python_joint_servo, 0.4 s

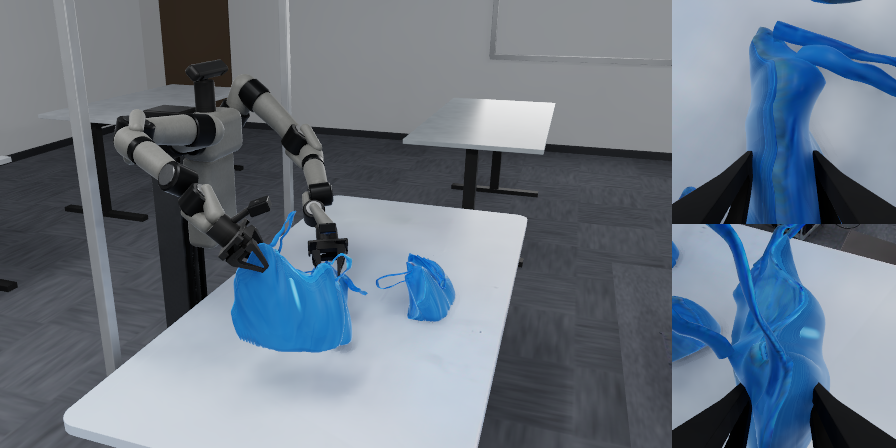R joints -19 100 -15 -81 70 17 -51, 459 -583 298, 69 26 -67, 34 -94 0, 34. L joints -57 -19 -72 -49 52 25 -5, 494 -303 153, 33 -69 -64, -92 -40 -4, 37. Camera 1002 -1654 820, -32 88 -34, 94 34 0
right.servo_j([-0.334, 1.753, -0.259, -1.407, 1.222, 0.301, -0.899])
right.gripper.move(0.034)
left.servo_j([-0.987, -0.336, -1.256, -0.858, 0.916, 0.429, -0.087])
left.gripper.move(0.037)

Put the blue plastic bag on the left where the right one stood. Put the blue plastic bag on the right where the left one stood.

right.servo_j([-0.350, 1.756, -0.249, -1.405, 1.236, 0.317, -0.919])
right.gripper.move(0.027)
left.servo_j([-0.941, -0.412, -1.245, -0.745, 0.857, 0.393, -0.119])
left.gripper.move(0.030)
